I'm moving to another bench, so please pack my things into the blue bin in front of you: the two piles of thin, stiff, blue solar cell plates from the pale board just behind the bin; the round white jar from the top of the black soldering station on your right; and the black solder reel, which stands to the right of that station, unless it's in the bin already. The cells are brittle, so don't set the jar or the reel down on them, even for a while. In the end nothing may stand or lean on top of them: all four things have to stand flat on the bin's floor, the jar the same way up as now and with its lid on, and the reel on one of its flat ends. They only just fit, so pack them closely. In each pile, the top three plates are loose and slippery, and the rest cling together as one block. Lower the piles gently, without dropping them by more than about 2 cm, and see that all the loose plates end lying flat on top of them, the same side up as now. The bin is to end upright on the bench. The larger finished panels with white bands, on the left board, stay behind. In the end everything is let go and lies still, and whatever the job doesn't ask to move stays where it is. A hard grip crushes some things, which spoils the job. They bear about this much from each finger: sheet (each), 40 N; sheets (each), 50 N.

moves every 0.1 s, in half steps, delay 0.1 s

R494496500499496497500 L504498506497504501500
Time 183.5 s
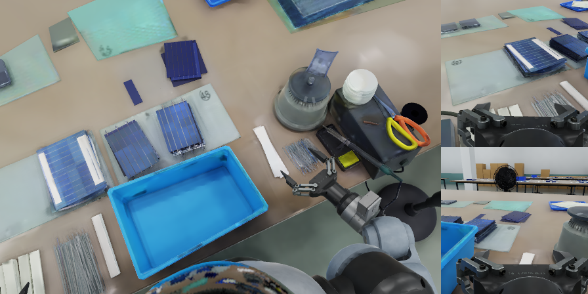C566 R546704333440527575578500563103e593662189 L371706255500558581600498501104e446680148

R485494501498492493500 L509496512497506503500
R470484502498484487500e564472530 L519490524492514505500e455464473
R459476502497480484500e580468544 L526486533489520507500e432450465
R442470500497472478477 L534482540484528509460
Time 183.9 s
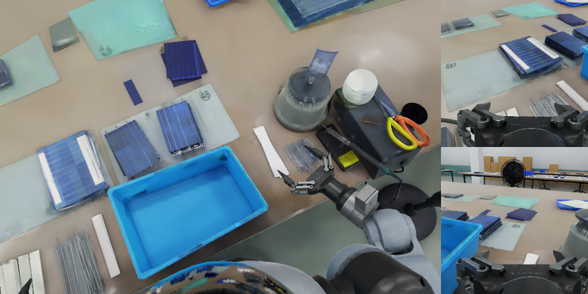C566 R542703333436532570573496568103e600660194 L373705259504562579600501494104e440677146

R435466502496468475477 L540482547484530509460
R430460504498466476484 L541476551483532511460
R432460505499466474500 L542478549483532511460e386432503
R432462505499466474500 L539476550483532511460e379420511
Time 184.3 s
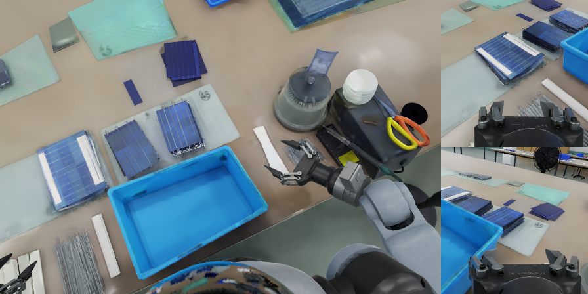C566 R529697333429547553554488583081e615657210 L381700268515571569596506473055e420667146

R432460505499466474500 L541484545481532510460
R432462505496466475500 L539480550483532511473
R432464505496466475500 L539480550483530511486
R431470507499466474500e539412695 L537482552484528509500e391396565
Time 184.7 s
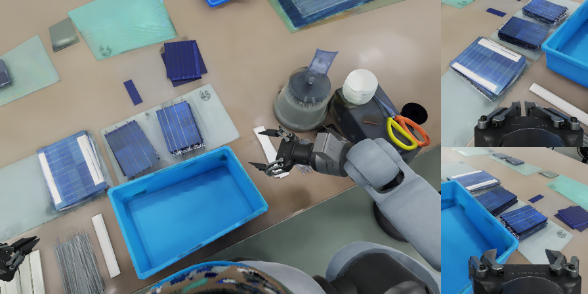C566 R515691334429562533530483594081e627651241 L389696279524581554587508451006e396651153

R430476511499468474500e525360707 L535484555484528509500e393372576
R431486515497470473500 L529494555483526511500
R432490522499470474500 L526494556486524510500
R440502536499472468500e346176684 L523500559486522510500
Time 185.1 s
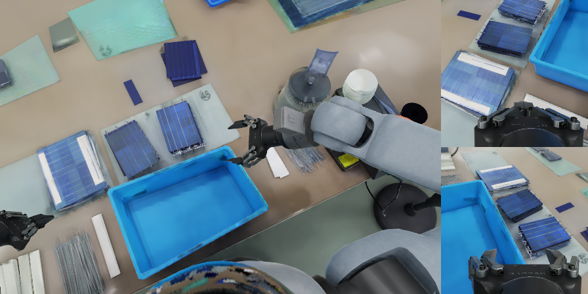C566 R499685334433573515504484599081e627619282 L398693291529587540574506433002e376624171

R416510531497468467500e309278662 L518504562487522512500
R398518529498468471500e312378631 L518514562486520510500
R406522530497472478500 L520516567489516507500
R410524535497476480500 L518518575491514507500
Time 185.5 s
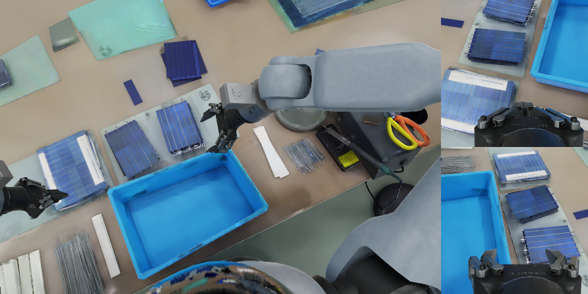C566 R483687339448585500480487597081e595577312 L403693304529592528562504422002e371590200

R407524540498478482500 L519518575492514505500e523458630
R403530543499480485500 L516522578494510504500
R404534546499482485500 L512524579494508504500
R402538547499484485500 L514528579497506503500
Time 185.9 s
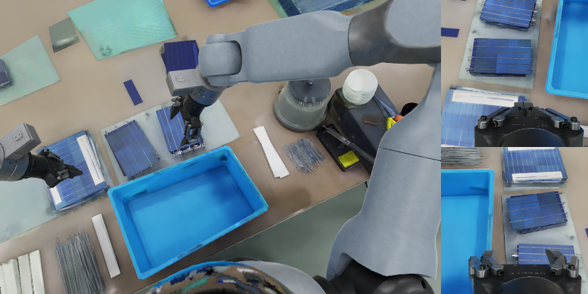C566 R464693345460591490463494592081e564574324 L408697320527594520555502416002e375582226

R401542551500484487500 L513528581497506503500
R413550545500488489500 L509538569
R425556543499490491500 L509544563499502502500
R449566530500494494500e438584518 L504558542
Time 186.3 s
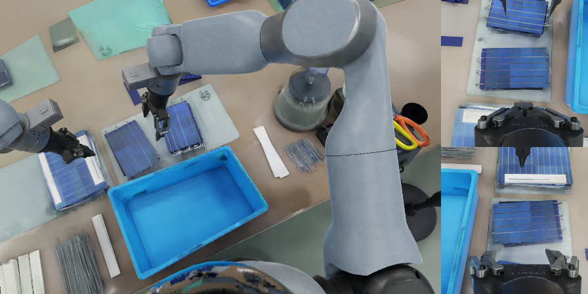C566 R446703352471594485452500587081e537584330 L411704334527595516551501414002e380585245

R466576524501498496500e465586519 L502566529500502500500
R485562507 L500554513
R493542502 L498538506
R496516505 L499516504
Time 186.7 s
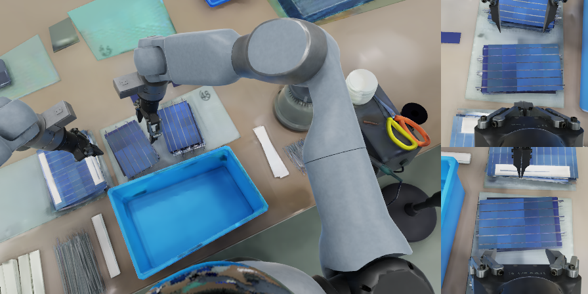C566 R440716355474595484450501586081e529597332 L412715339527595516550500414002e382592253

R497506501e505512504 L499506502
Re508508503
hold
hold
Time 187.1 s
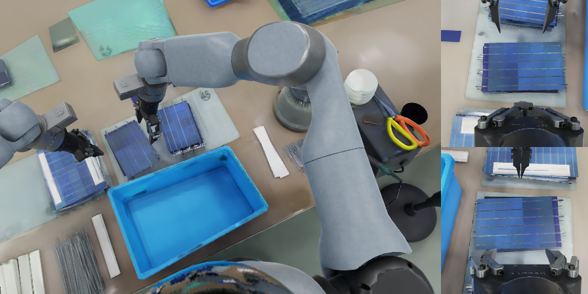C566 R440718356474595484449501586081e529600333 L411716339527595516550500414002e382593254

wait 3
R504508501 L505510504
R506518500500498500500 L509518505500498500500
R510538502 L513536505
R511554504502498501500e509546510 L512550507
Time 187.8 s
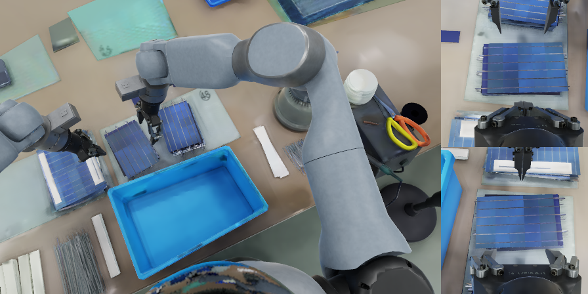C566 R441720356474595484449501586081e529601333 L413719340526595516551501414002e383595255

R506556500e509554510 L510554502
R498548495 L506548502
R488530493 L507530505
R484518492 L511518506
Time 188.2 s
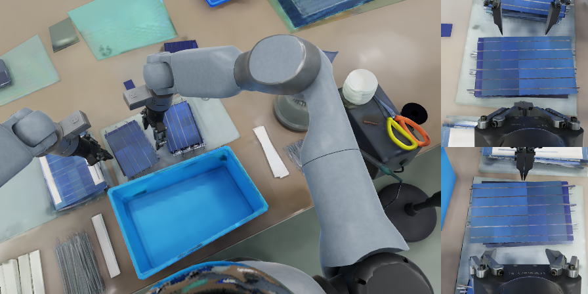C566 R442730356474595484449500586081e530609334 L414729341526595516551501414002e384600259

R480506491 L514504509
R481500489499498502500e500520500 L514500507
R478494485499498504500e506522502 L522494510501500496500
R475492476494498506500 L530492511502500494500
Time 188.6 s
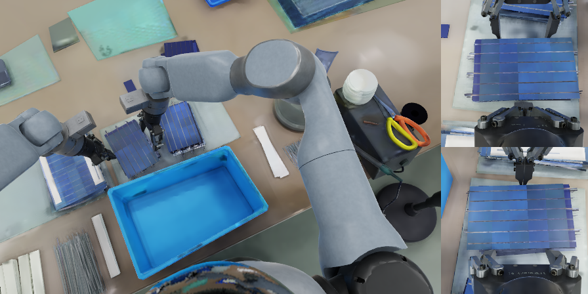C566 R439732355474595485448500586081e529612334 L416731342526595516551501414002e385601261

R470490470494496506500 L536488511503502492500
R466488466495494509500 L544486514505504491500
R464480465495494509500 L546478513505504491500
R462472463495494509500e506508502 L546470513503504491500
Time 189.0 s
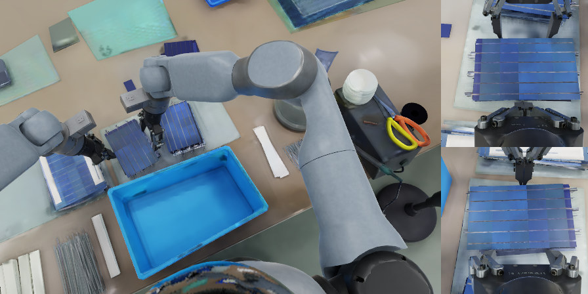C566 R440732355474595484449500586081e530614335 L416731343526595517552501415002e385601260

R462454463495494509500e512500502 L545452512503504491500
R462442463492494510500 L544438514506504489500e491482484
R464420465492494510500 L544416514507504488500e488474474
R464404465493494512500 L544402514507506488500
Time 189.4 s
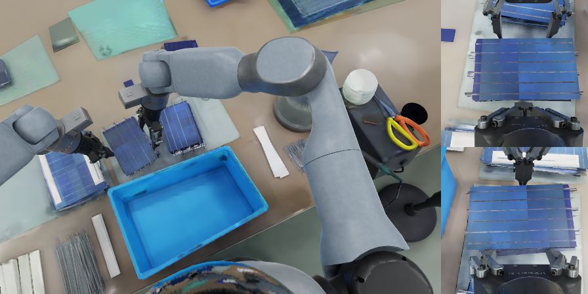C566 R440725355473595483448500585081e534612335 L416724342527595517552500415002e383598258

R469396463493496512500 L547394511506506489500
R476398455492496510500 L552394504506506489500
R488412447492494510500 L564410494506506489500
R498424442494494511500e548468498 L573422486504506489500
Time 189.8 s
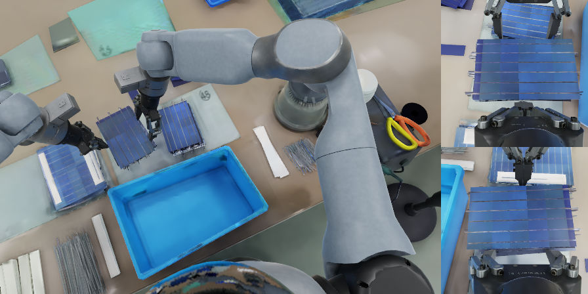C566 R441709355471594483449500586081e540603335 L417708342529594519552501415002e382591251

R513442428493494508500e558472498 L586440474503506491500
R522452423495494509500 L593450468503506491500
R536468413495494507500 L606466455503508491500
R548478405495494507500 L615476448503508491500
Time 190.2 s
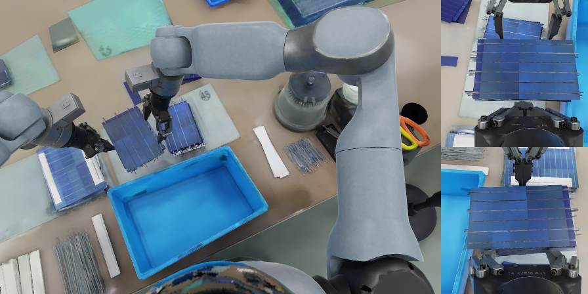C566 R450701348469594483450500587081e554597334 L427700335530593519552501415002e380585245

R554484398494492506500 L620482439503508492500
R559486398494492506500e570468479 L621482438503508492500e514466497
R558486400496494505500e567464473 L620480439503508492500e520458503
R560486400496494505500 L618482439503510492500
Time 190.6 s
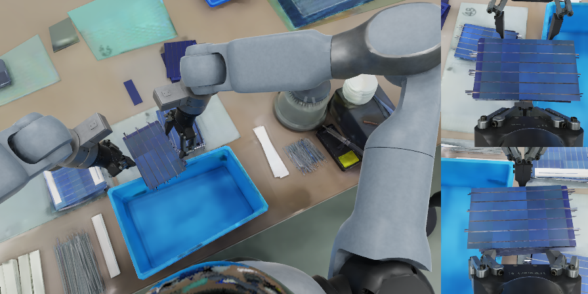C566 R466700336469594483451500587081e571593331 L443700324530593519552501415001e381582243

R560488400494494506500 L616484438503508492500
R560488405495494507500 L616482440503508492500e526468516
R560488407496494505500e568478461 L612482443503508492500e536458524
R556486410496494505500e561474456 L607482445505508493505
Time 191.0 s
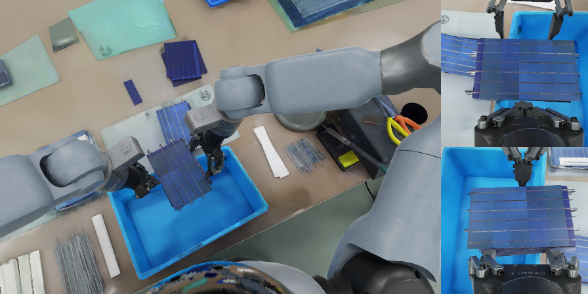C566 R483701322469594483452500588081e588591324 L460700311530594518551500414001e384577245

R543484422495494507500 L593484455505506491505
R532486431495494507500 L581482466505506491500e539466523
R515488446497494508500 L564482481505506493500e546454521
R504486459497496508500e512480483 L551482493505506493500
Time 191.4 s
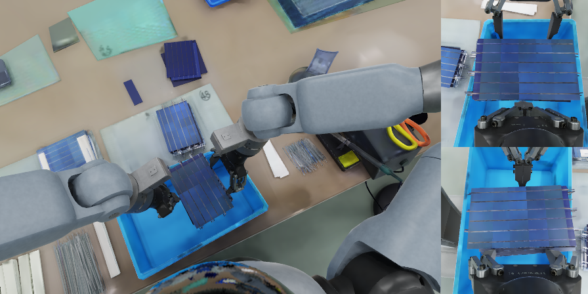C566 R496701312469594483452501588081e599589316 L472701300530594517549500413001e390572249

R492486469498496506500e498476493 L539482504505502491500
R485486477498494506500 L533480510505502491500e508490501
R482488479498494506500 L529480513505502491500e508490501
R482488481497496508500 L529480515505502491500
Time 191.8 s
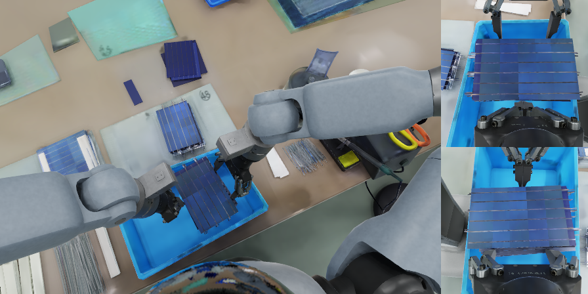C566 R498701310469594483452501588081e600587314 L474701298530594516548500412001e394569251

R482488481497496508500 L529480515505502491500
R482488481497496508500 L529480515505502491500
R482488481498494506500 L529482515505502491500
R482488481498494506500 L529482515505502491500
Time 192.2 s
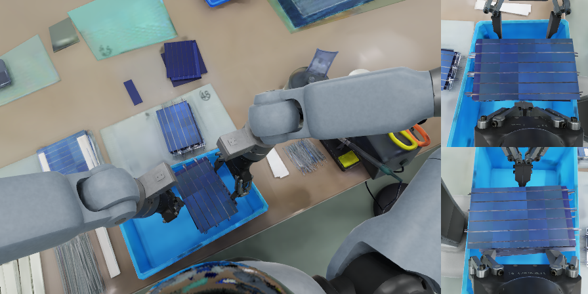C566 R498701310469594483453501588081e600587314 L474701298530594517548500412001e394568251

R482498485498494506500 L530492517505500491500
R485510488498494506500 L531504520505500493500
R486538491499494504500 L530530522504500495500e530510547
R489558496499494502500e454500532 L531550526502500494500e533522561
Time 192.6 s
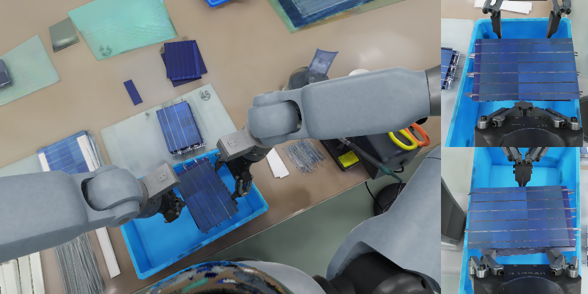C566 R498704311470594483452500587081e598588316 L475704299529594517549500413001e395570254

R487576489497496501500e443508541 L529570519501500496500
R483584488499498502500 L527580520
R484570479 L528566512502500494500
R482552481497496503500 L527548514502500494500
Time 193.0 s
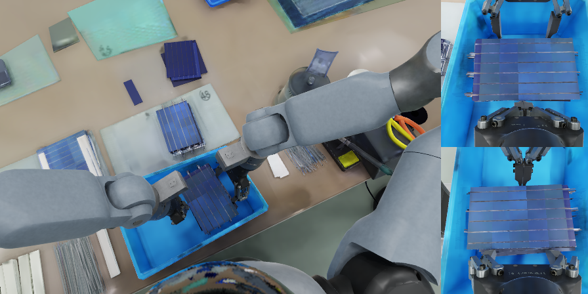C566 R499723312473595484451500587081e589592324 L475723300527595515549500413002e400580267

R480532486 L524528517e488548517
R480518486499496504500 L522514516504502495500e483542506
R480508486499496504500 L520506516
R481508487498496506500 L520504516
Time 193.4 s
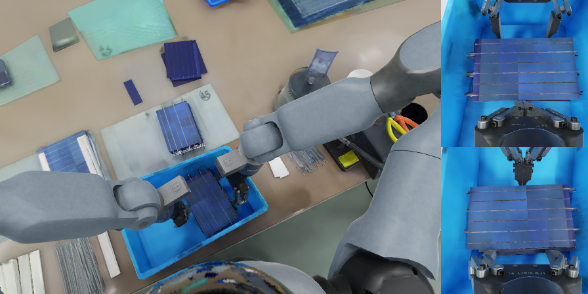C566 R499730312474595484451501587081e585595327 L476729300527595514549500413002e399587271

R486502493499498504500 L512498513503500497500
R491498495e486488503 L505496508
R499496497499498502500e491484501 L497496501503498499500e490504492
R507498505 L491498497500498500500
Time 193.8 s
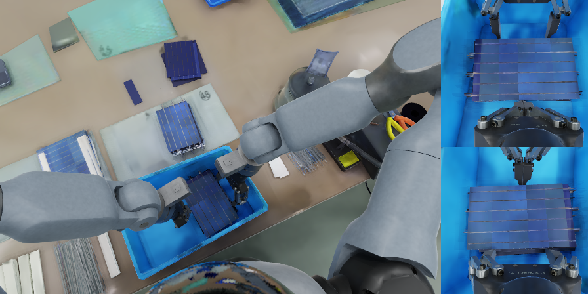C566 R499731312474595484451501587081e583595327 L476730300527595515549500413002e399589271

R508482503 L493500495499500502540
R503464503 L495502496499500502540
R497438501 L497504497500500500540
R498422499 L498506495498500499540
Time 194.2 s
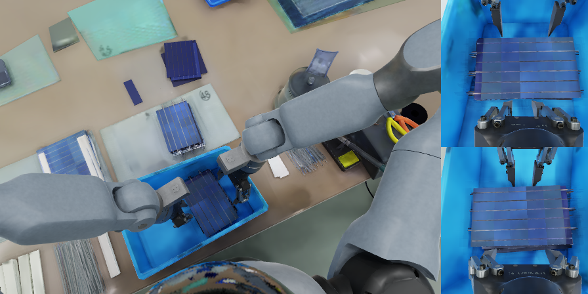C566 R500726313474595484450501587081e586591325 L475730300526595516549501413038e398589270

R496412501 L498506495498500499536
R496408499e525442460 L498506499500500500522
R496416501e518446462 L500506500500500500508
R497428501 L502504501
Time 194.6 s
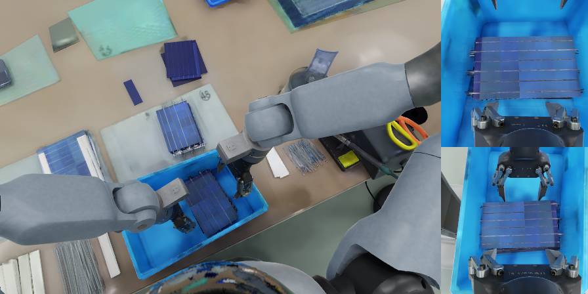C566 R500709313474595483450501587081e591582318 L475731300527595516549500413079e398590271

R500448500 L512502507
R498464499 L524500511
R498482499e493474489 L527500514
R498494499e486474493 L527500514500498500500
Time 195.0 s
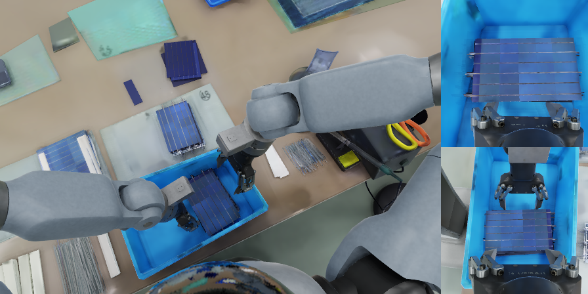C566 R500699313473595484450501587081e594577313 L478732302527595515549500413079e400591273

L524500515
L527498514e507518511
L526500516e507518511
Re486482497 L527500514
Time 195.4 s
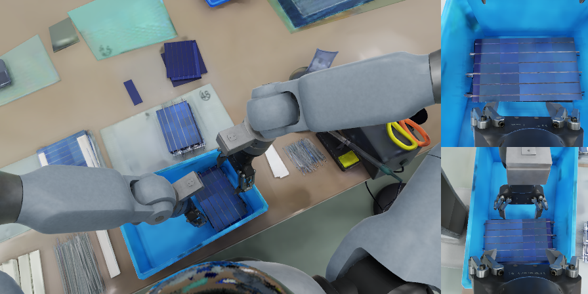C566 R500699313473595484450501587081e592574313 L483732304526595516549501413079e403593276

Re484480496 L519500511
L514500509
L507500505
L503498503
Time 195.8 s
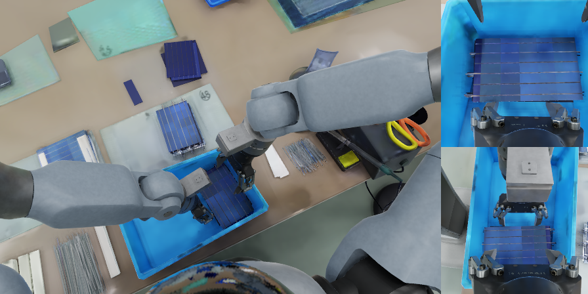C566 R500699313474595484450501587081e591572312 L487732306526595516550501413079e405595278

hold
hold
hold
hold
hold
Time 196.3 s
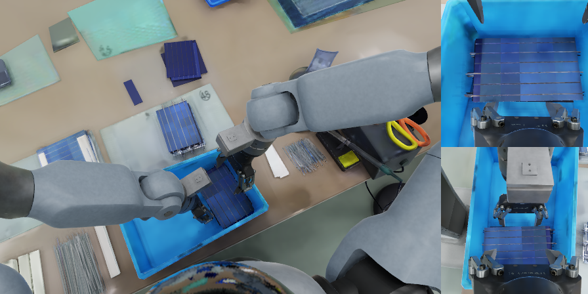C566 R500699313473595484450501587081e591572312 L487732306526595516550500413079e405594277

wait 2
R500498500 L495486496
R499498502 L488474493
R499498508 L480442491498498499460
R497496514 L474416489497498501460
R495494526e485488501 L470392500500500500460
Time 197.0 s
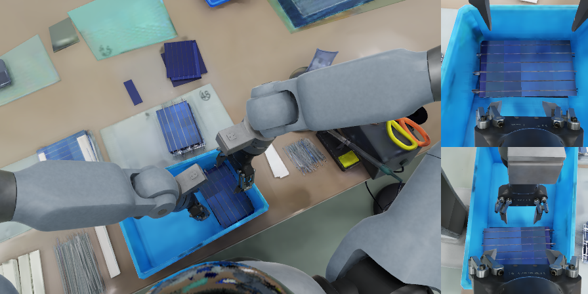C566 R500698313473595484450501587081e590571312 L484723306527595516551500414059e402588273

R492492533502502501500e482488502 L468386501500502500460
R489494549 L461406524502502501468e511404440
R484496556500504500500 L460428539500504500482e528414457
R474500576500508500500 L441460568501506504500
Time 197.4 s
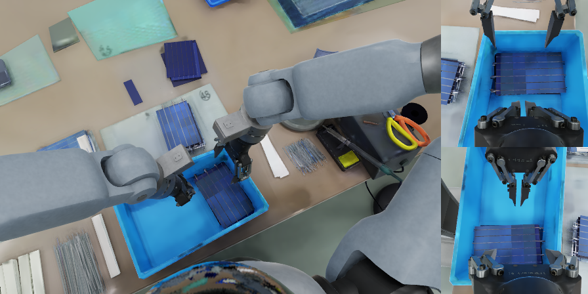C566 R498697320473595484451500587081e586570314 L479702309528595515549499413006e400571261

R469504591500510500500 L437478592501506503500
R464506604503510499500 L432498605499506502500
R461506612503510499500 L430508617501506503500e522518538
R459512613500510500500e451536540 L428518621501506503500e521534548
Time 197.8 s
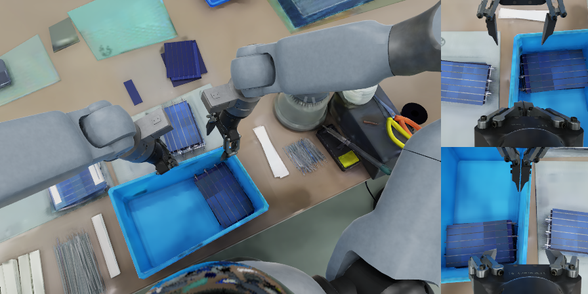C566 R491698338473595486456501590081e578572319 L468697327528595513542500409002e403569261

R460518615500512500500e451546540 L428522621502506501500
R462542610502510501500 L431546613500504500500
R462562603502508501500 L436564606499504502500
R476580578500506500500 L449578581e499600551
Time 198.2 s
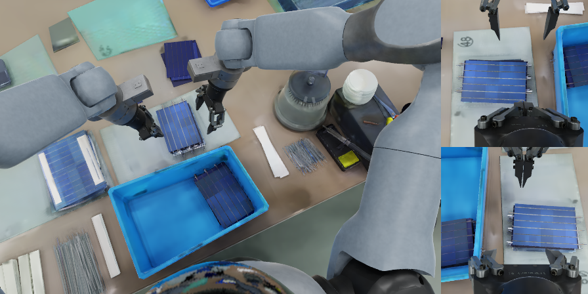C566 R483704360472595488462500592081e566580327 L456704350529595511536500407002e407579272

R479582563 L460582564e489602536
R487564540 L477564534
R492542527 L487544519
R496518516 L493520508
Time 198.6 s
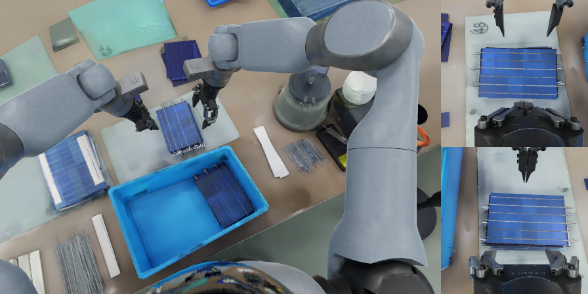C566 R479719370471595488463501593081e557592333 L450717361529595511536500407002e407595279

R500506506 L494510498e490514498
L493504495e489510496
L495504496
L495506496
